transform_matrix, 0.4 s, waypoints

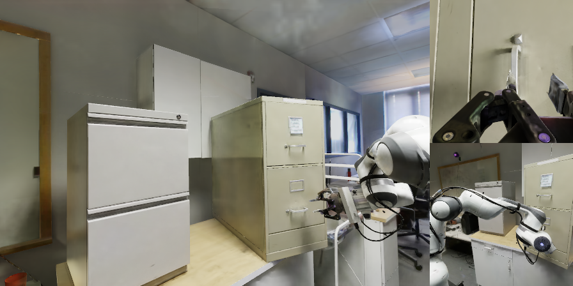R 563 -417 257, 94 19 -30, 32 -9 94, 43. Camera 39 519 536, 81 -58 2, -58 -81 -2
matrix: -0.148 0.320 0.936 0.563 0.978 -0.091 0.185 -0.417 0.144 0.943 -0.300 0.257; gripper: 0.043

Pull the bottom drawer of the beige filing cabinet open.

matrix: -0.149 0.326 0.933 0.625 0.979 -0.083 0.186 -0.407 0.138 0.942 -0.307 0.226
